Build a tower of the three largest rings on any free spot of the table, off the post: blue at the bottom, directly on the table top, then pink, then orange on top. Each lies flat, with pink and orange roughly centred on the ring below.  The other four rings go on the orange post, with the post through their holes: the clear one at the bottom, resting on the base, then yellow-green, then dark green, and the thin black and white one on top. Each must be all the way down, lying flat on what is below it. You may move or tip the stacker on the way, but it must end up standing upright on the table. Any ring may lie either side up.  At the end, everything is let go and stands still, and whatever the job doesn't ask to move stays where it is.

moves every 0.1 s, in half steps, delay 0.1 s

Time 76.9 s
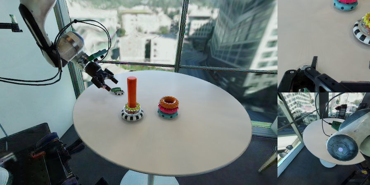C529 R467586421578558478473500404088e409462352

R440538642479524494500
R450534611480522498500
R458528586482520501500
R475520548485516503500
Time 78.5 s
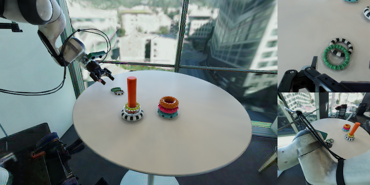C529 R456593447577550460459490409088e404492374

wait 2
R518514493502500502500
R533530488501500504500
R548544482501500506500
R554556481501498508500
R550556483501496506500
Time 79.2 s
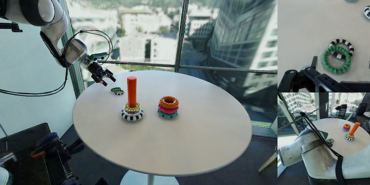C529 R460595445575551459458489410088e406493374

R543548485501494504500
R528532493502494502500
R516516501502492500500
R509506504502492498500
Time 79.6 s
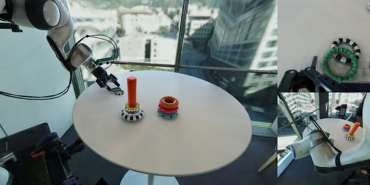C529 R465602442573553457457487411088e409496374

R507502507502492498500
R507502505502492498500
R507502505502492498500
R508500503502492498500
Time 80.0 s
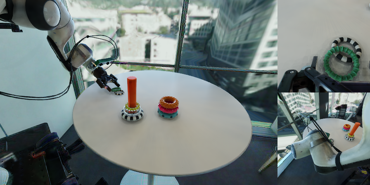C529 R465602443573554458457488410088e410496374

R508498499502494498500
R504494499
R501492496
R498492498
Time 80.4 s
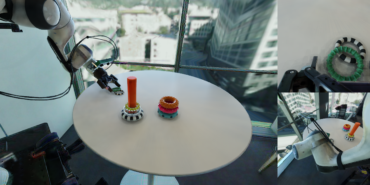C529 R466603443574554460460488409088e410495374

R498494498
R498496500
hold
hold
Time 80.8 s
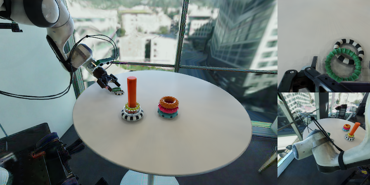C529 R466602443575554461460488409088e410494373

hold
hold
R500504500500502498493
R500504500500500500493
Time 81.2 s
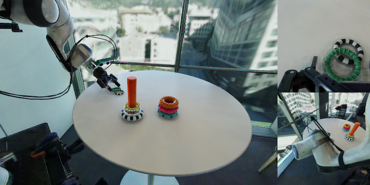C529 R466602443575554461460489409087e409494373

R500504500500500500460
R500504502500500500460
R500504502500500500460
R502504502500500500460
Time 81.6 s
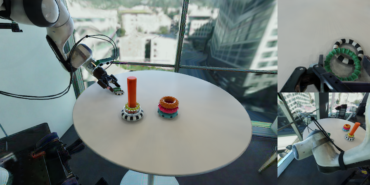C529 R466602443575554461460489409065e409494373

R502504502500500500460
R502504502500500500460
R502504502500500500460
R502504502
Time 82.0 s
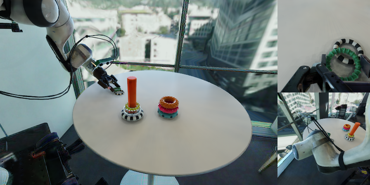C529 R466602443575553461460489409061e409493373

R502504502
R502504502
R502504502
R500474500
R500446500
R510404479502498502490
R520368455503494505490
R533344421504488509490
R540334391506484511490
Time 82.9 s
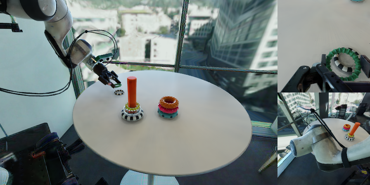C529 R468593443575554463460492409061e410487370

R542334367506480513490
R539340353506478513490
R534346346506478513490
R530352343506476513490
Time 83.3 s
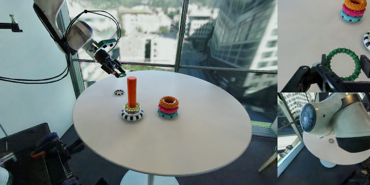C529 R478572431575559470467495406061e411464353

R529362341508476514490
R531370339508476512490
R536406334506478509490
R539438328504480509490
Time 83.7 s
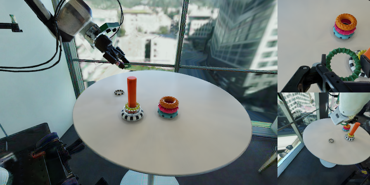C529 R486553413573565481476499403061e407447330

R535482340503484507490
R530512353499490504490
R521524382498492502490
R512524409498494502490
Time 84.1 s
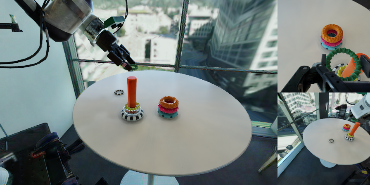C529 R494550392573568487481501402061e401441314

R504512444
R498498467
R493490482
R492486488
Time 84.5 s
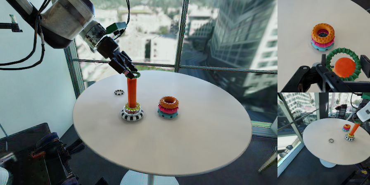C529 R496554384572568487483499401061e400440311

R494486489
R494488489
R494488489
R496492491
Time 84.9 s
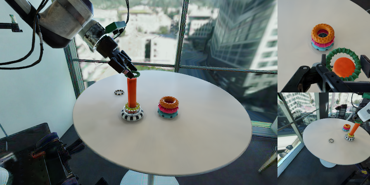C529 R495553384572568488483500401061e400440310

R497496493
R500498498
hold
R501502504
